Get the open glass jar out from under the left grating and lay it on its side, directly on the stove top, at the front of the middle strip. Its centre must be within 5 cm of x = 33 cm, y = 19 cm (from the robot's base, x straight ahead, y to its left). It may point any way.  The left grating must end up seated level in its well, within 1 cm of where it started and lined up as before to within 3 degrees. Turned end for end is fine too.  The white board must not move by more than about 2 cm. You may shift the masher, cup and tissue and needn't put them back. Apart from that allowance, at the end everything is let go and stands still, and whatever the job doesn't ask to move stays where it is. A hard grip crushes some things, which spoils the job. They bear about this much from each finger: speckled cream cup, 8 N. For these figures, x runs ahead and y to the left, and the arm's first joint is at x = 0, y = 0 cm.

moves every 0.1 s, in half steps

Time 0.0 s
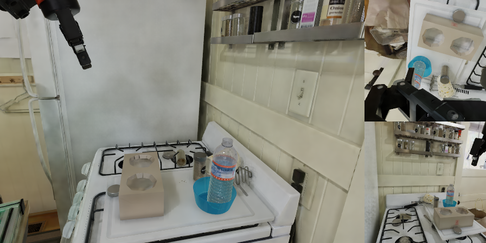C518 R450515378536593497464517592087e328480316

R508508512500496502471
R515518526498490504471
R538542563496476508475
R558564599494464512485
R573582624494454518494
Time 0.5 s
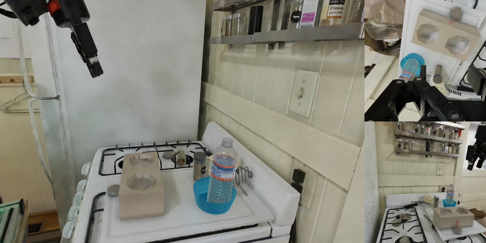C518 R455520384535594499455518587058e335475317

R579592638493450522500
R583594644493450524500
R586588646493448524500
R588584646495448524500
R588584646495448524500
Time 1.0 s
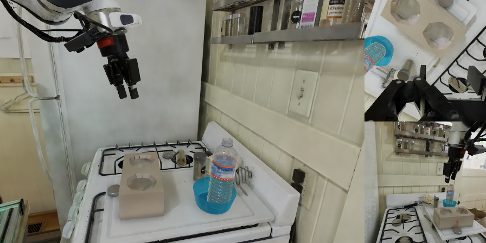C518 R467538407524597502429516568058e360461329

R590584646495450524500
R590586646495450524500
R590590646495450522500
R592592646497448522500
R591594644497448522500
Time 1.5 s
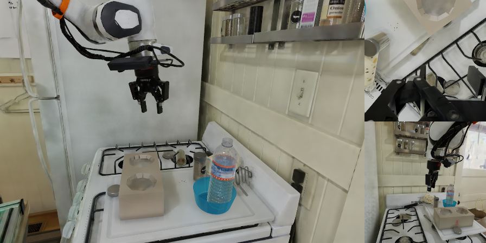C518 R480554430511599502410509542058e389458348

R591596644497450522500
R589598644497450522500
R585600642495450522500
R581602640493450522500
R581604638493448522500
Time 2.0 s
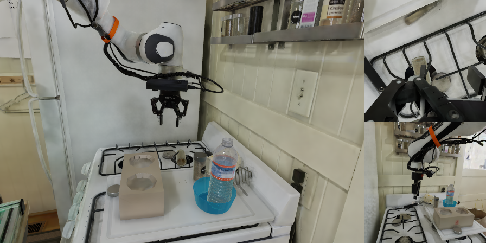C518 R493573452498600500401498513058e415471367

R581610632493448522500
R583616628492448520500
R577614612494462514500
R570610600496474508500
R558590579500486504500
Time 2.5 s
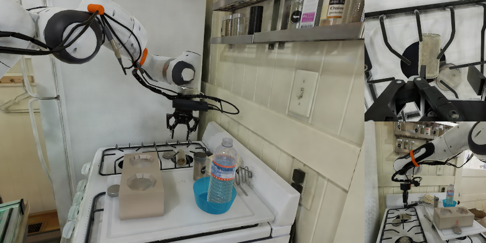C518 R503595470489599495401488490058e434496385

R543576557500492502500
R531550537
R523532523
R516510514
R512498510
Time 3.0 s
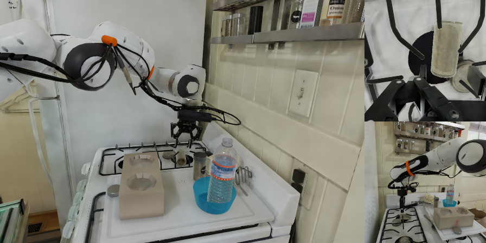C518 R506605475487599495402487488058e438510390

R510492506
R508492504
R506494504
R506496502
R506496504
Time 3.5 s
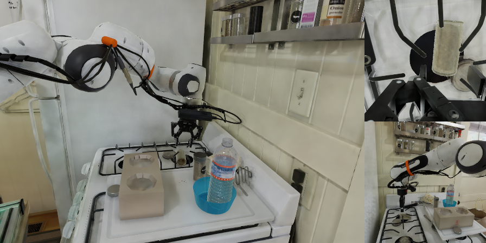C518 R507604476488599495402487487058e438511390

R504498504
R504500502
hold
hold
hold
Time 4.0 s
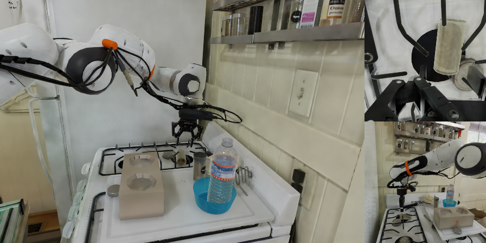C518 R507604476488599494402488487058e438512391

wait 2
R498508500
R496516504502502500500
R494524502
R494528504
R494532504
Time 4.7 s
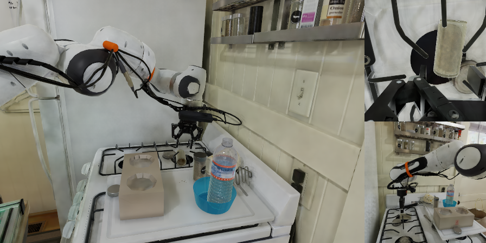C518 R507607476488599494402487487058e438513391

R494532504
R494532504
R492532502
R492528502
R490524500
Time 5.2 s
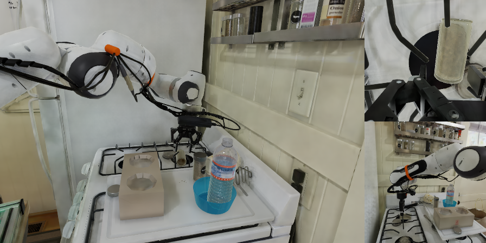C518 R506612476487599494402487486058e439515391

R492518500
R492512500
R494508500
R496504500
R496502500
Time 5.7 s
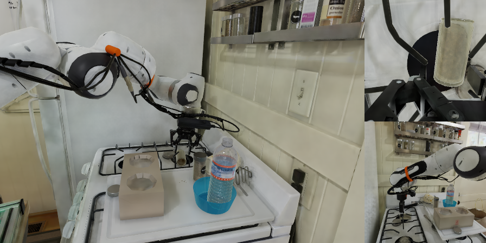C518 R506614476487599494402487486058e439515391

R496502500
R496500498
R494498496
R496494496
R496492494
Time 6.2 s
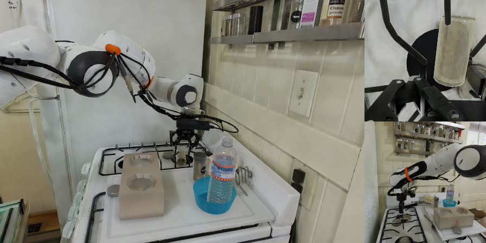C518 R505614476488599495402488487058e438514391

R500494496
R500498496
hold
hold
hold
